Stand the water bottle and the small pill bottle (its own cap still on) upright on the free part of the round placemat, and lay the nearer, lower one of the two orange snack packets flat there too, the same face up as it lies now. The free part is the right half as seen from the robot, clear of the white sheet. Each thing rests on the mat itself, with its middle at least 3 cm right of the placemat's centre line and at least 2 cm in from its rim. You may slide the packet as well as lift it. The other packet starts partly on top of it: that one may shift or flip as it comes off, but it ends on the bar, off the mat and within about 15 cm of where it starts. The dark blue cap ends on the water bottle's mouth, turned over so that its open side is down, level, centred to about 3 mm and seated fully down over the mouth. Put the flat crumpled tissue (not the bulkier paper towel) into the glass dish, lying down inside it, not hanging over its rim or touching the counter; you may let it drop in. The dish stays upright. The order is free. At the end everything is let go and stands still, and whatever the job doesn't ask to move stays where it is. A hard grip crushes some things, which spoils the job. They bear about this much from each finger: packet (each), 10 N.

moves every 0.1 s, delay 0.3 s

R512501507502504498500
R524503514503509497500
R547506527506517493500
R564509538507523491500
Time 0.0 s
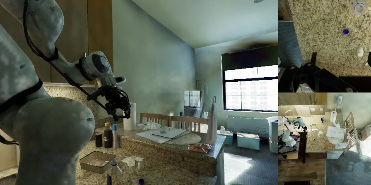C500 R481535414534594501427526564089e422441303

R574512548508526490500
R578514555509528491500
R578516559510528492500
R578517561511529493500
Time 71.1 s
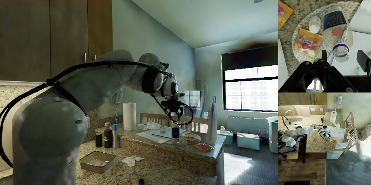C500 R567552504515595528413500549058e498483380

R500498498
R499498499
R497484496
R495470494
R474471485497503502531
R453478475495505504531
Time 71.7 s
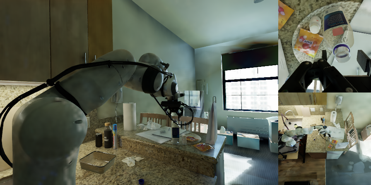C500 R567552503515595528413500549058e498482380

R427496465492508507528
R411509458490510509519
R404521456490512509511
R403529458490513508500
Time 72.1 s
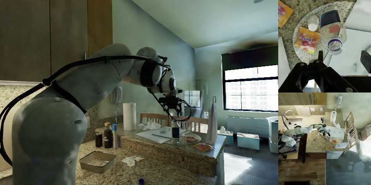C500 R562545502516595527414500551073e495475377

R408540467491513507500
R412548477492512507500
R421558490494511507500
R430565501495510506500
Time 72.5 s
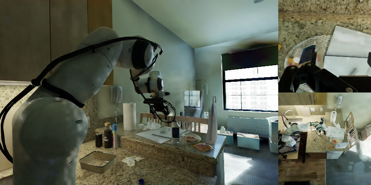C500 R535552493511598516420499560088e487462372

R440571512495509505500
R447576522496508504500
R452580530497507503500
R454582535497507503500
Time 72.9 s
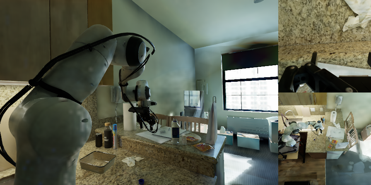C500 R509569488505600507426499567088e481461374

R461575536497507503500
R467567535497506502500
R477550532499505501500
R485537528499504500500
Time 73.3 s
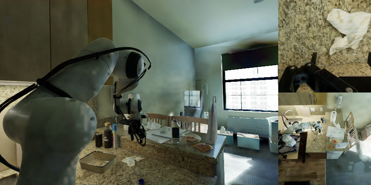C500 R492592492501600502430499572088e479471384

R494521522500503500500
R500511517
R504505513
R504502510
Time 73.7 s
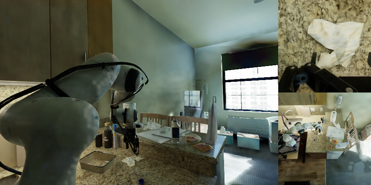C500 R483607497499600500433499574088e477483392

R502503509
R501503508
R500504506
R500503504
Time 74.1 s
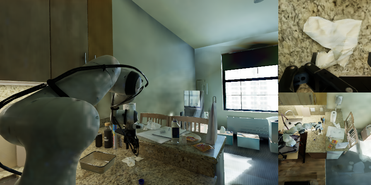C500 R483608499499600500433499574088e477485394

R500501503
hold
R501498500
R501498499
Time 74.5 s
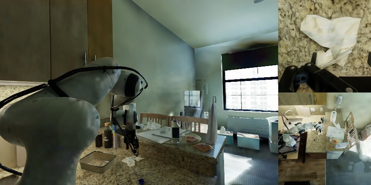C500 R483609500499600500434499575088e476487395

R500499498
R500499498
R499499498
R499499498
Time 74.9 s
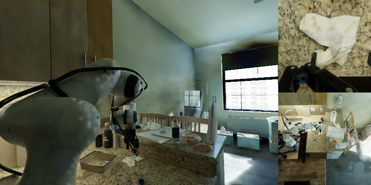C500 R483609501499600500434500575088e476488395

R499499498
R499499498
R499499498
R499499498
R499499498
R499499498
R499499498
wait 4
R502511499500503500500
R504522499500505500500
R505523499500505500500
R504528503501504500500
R502529506502503500500
R501528509503502500500
R500526511503501500500
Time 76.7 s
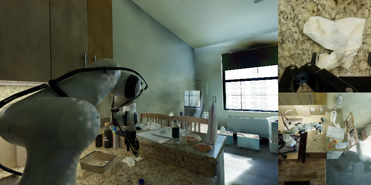C500 R485612498500600498437502577088e476489395

R500524512503501500500
R500521513503501500500
R501519514503501499500
R501516515503501499500
